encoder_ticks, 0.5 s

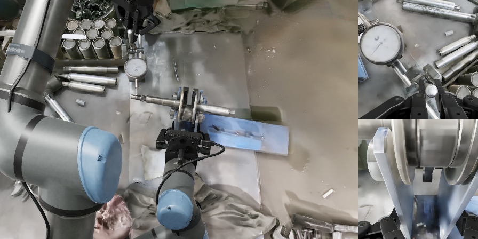R joints -39 -118 -131 28 63 20, 566 50 101, 78 23 -58, 29 -96 1, 63. L joints -81 -138 -33 -123 99 198, 693 265 235, -43 8 -90, 20 98 0, 14. Camera 288 -41 1048, 29 12 -95, 40 -92 1
1607,703,563,2363,2759,2280,63,1131,478,1671,644,3169,4302,14

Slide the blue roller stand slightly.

1592,708,549,2380,2789,2255,23,1131,478,1671,644,3169,4302,0
